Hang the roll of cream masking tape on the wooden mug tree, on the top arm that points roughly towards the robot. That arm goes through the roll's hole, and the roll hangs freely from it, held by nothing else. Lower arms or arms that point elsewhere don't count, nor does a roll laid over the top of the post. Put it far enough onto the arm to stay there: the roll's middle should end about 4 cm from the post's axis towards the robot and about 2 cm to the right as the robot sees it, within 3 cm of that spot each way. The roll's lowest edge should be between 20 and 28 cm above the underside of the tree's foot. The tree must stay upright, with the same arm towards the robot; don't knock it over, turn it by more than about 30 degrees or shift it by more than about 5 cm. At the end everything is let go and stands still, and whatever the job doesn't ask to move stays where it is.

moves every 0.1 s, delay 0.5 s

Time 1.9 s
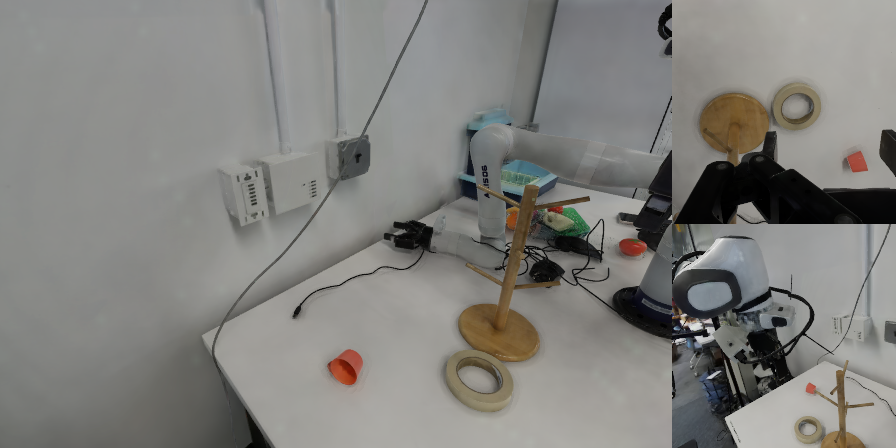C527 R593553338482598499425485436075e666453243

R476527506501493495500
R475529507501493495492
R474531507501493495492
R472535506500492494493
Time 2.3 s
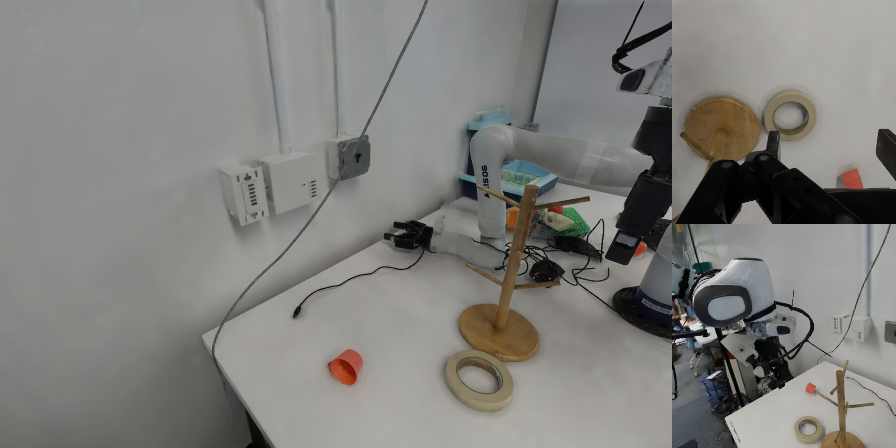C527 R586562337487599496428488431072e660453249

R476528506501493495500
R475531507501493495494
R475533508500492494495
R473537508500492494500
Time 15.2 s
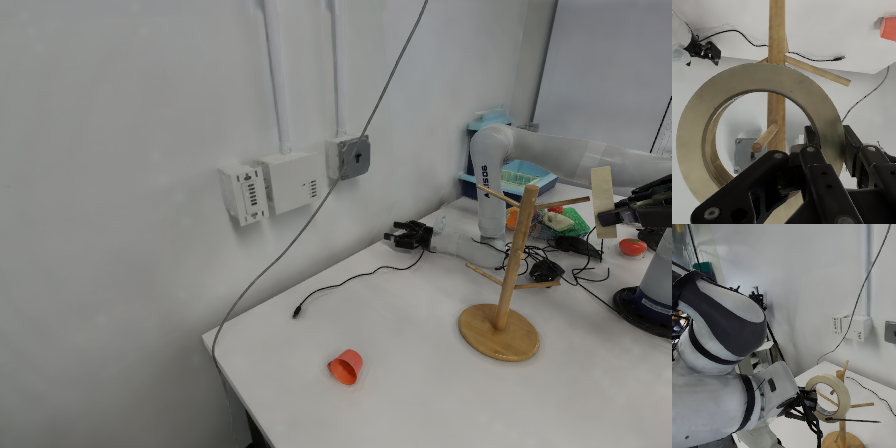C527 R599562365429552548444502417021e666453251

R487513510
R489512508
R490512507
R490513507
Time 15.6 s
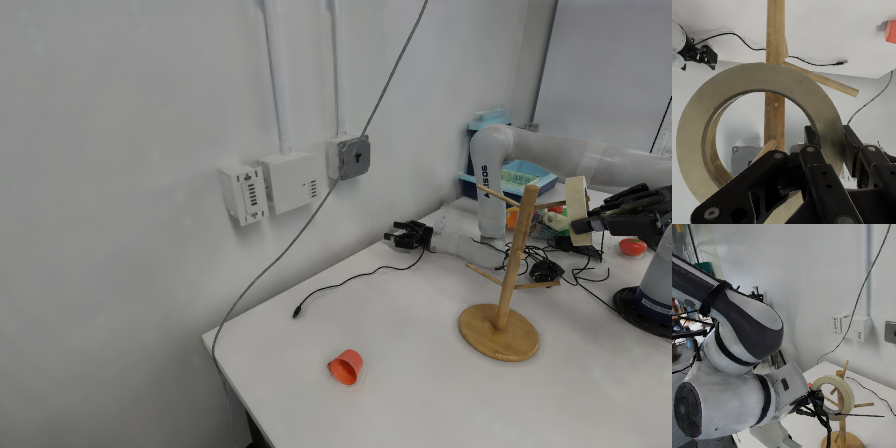C527 R593567368430553548445502417021e658454258

R489513506
R491512505
R492510504
R494507504
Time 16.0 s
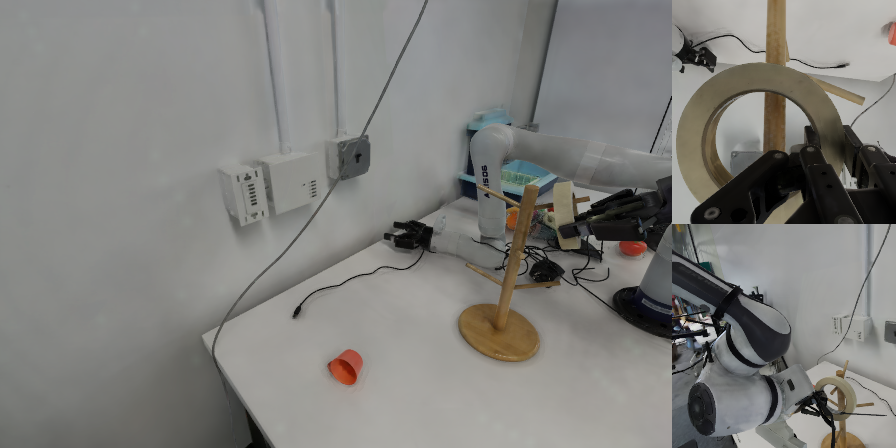C527 R591570370430553548445502417021e654455261

R495506504
R495505503
R495505503
R496505502
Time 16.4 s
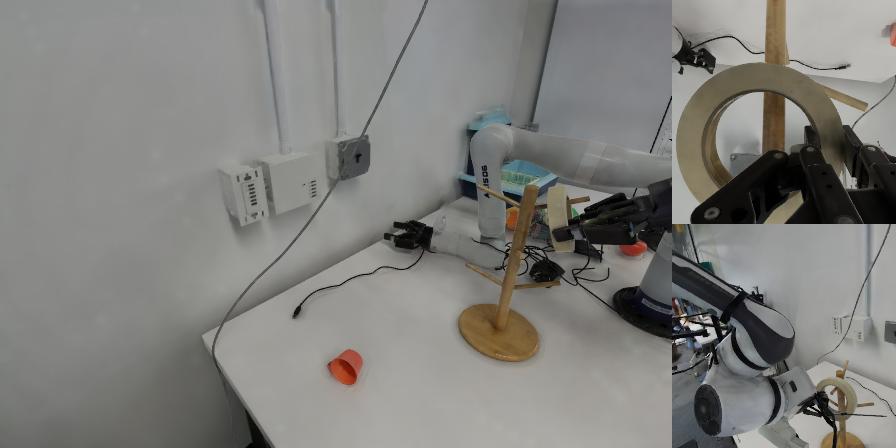C527 R589572371430553548445502417021e652456262

R498504502
R500502502
R501500502
R501499501
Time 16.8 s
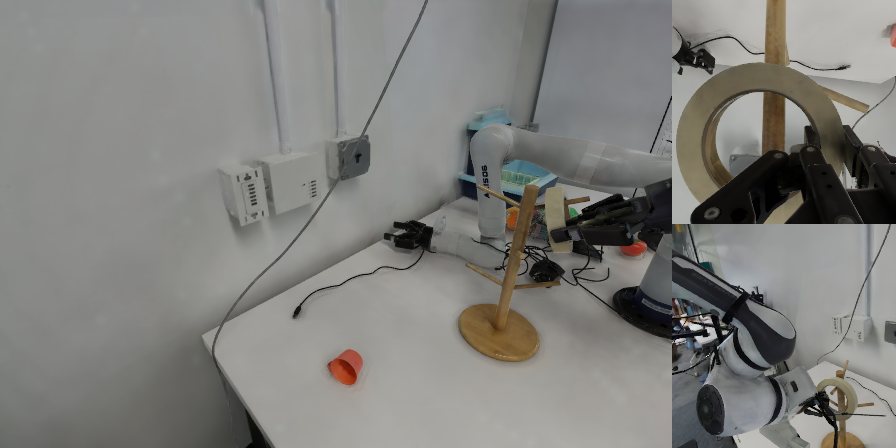C527 R589572371430553548445502417021e651456263

hold
hold
hold
hold
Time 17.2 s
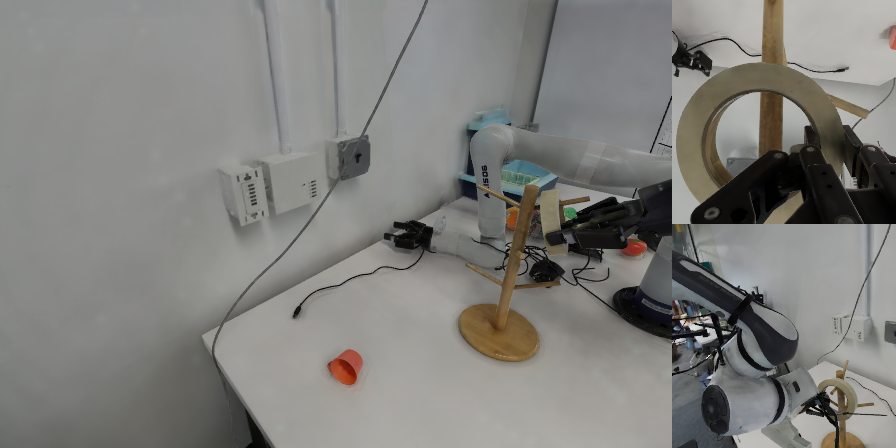C527 R588574372430554547445502416021e650457264

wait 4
R501499499499501501518
R501499499499501501518
R500499499499501500518
R501499499500500500511
hold
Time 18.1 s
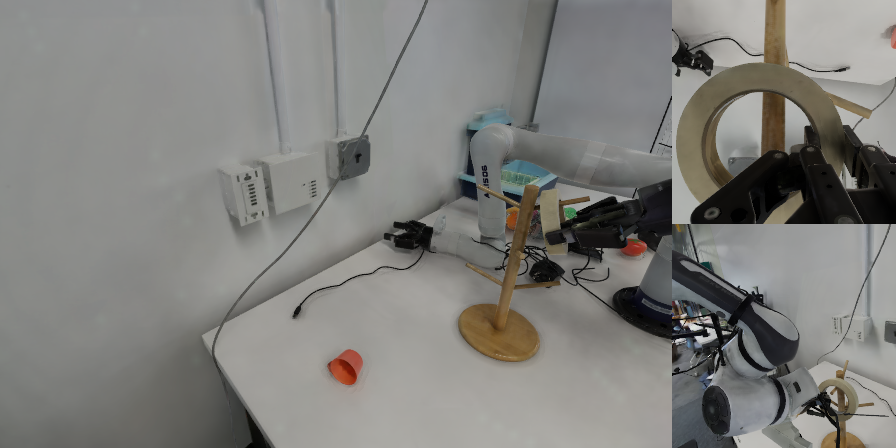C527 R588574372430554547445502416021e650457264

hold
hold
hold
hold
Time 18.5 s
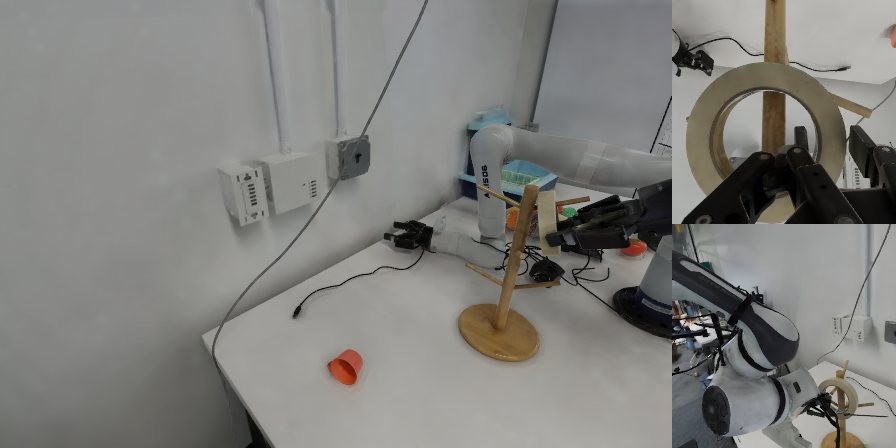C527 R588574372430553547445502417037e650457264

hold
R501501498
hold
R510494492
R519486486
R527475475500500500504
R531465466
R528461461500500500540
R524460459500499500540
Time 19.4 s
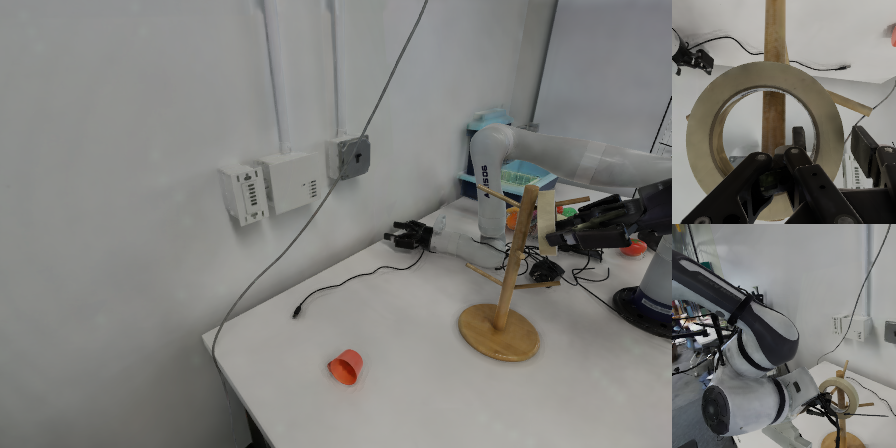C527 R588573372430553548445502417039e651457264

R516471468500499500540
R509483479500499500533
R504493488500499499524
R502501494499499498516
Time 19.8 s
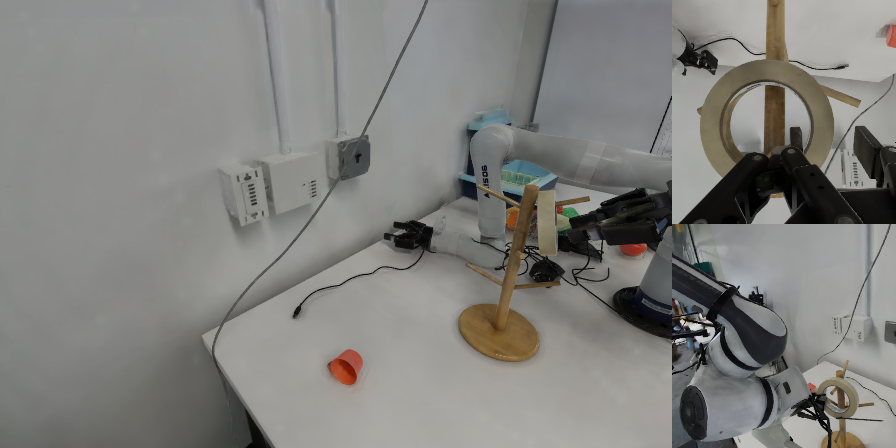C527 R594568367430553548444501417044e658454258

R502504497499499497507
R501504499499499497500
R501502500
hold
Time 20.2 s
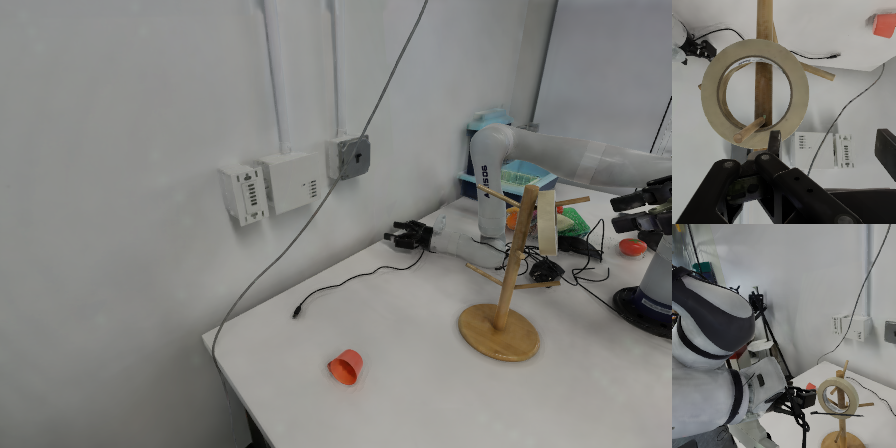C527 R599559359429551549444501417075e670453247

hold
hold
hold
hold
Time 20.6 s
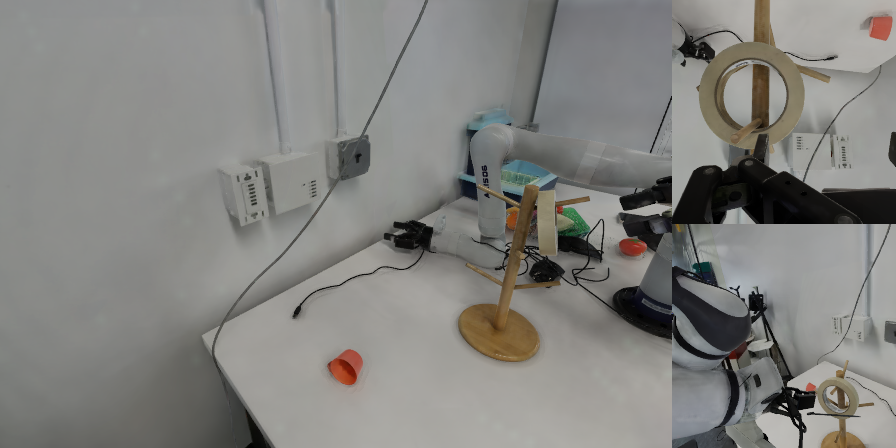C527 R599559358429552548444501417087e672453245

hold
hold
hold
hold
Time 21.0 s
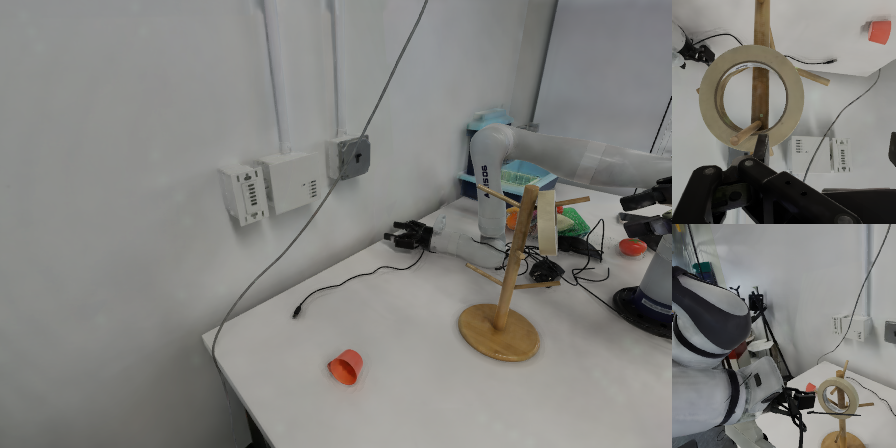C527 R600559358430553547445501417087e671453245

hold
hold
hold
hold
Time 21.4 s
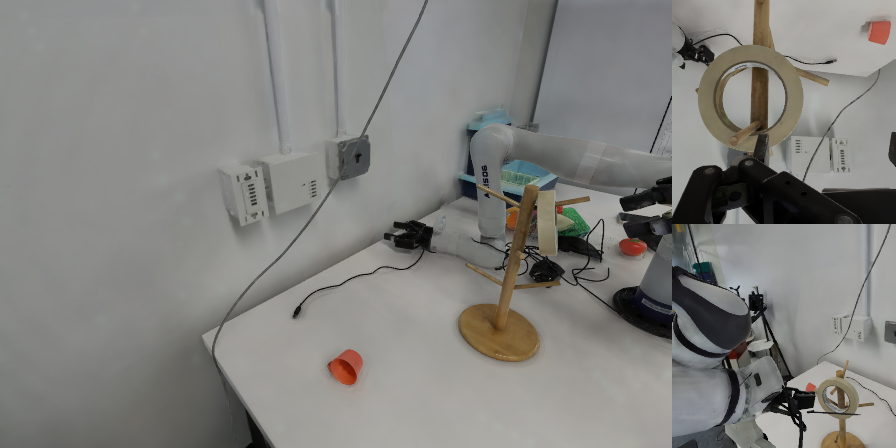C527 R599559358430553547445501417087e671453245

hold
hold
hold
hold
